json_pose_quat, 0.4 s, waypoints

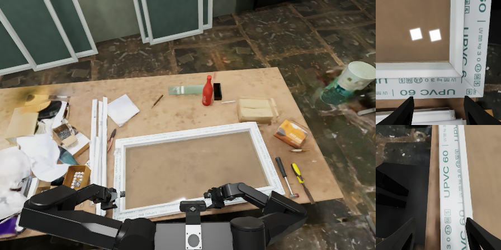R 222 -95 132, -11 64 -76, 99 12 -4, 54. L 237 417 135, 2 -24 -97, -99 -13 1, 54. Camera -97 19 1361, 57 -1 -82, -3 -100 0
{"right": {"position": [0.222, -0.095, 0.132], "rotation": [0.268, -0.628, -0.699, -0.215], "gripper": 0.054}, "left": {"position": [0.237, 0.417, 0.135], "rotation": [0.084, 0.746, -0.655, 0.088], "gripper": 0.054}}

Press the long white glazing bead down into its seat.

{"right": {"position": [0.224, -0.091, 0.143], "rotation": [0.269, -0.617, -0.705, -0.224], "gripper": 0.055}, "left": {"position": [0.241, 0.417, 0.138], "rotation": [0.079, 0.745, -0.657, 0.092], "gripper": 0.055}}
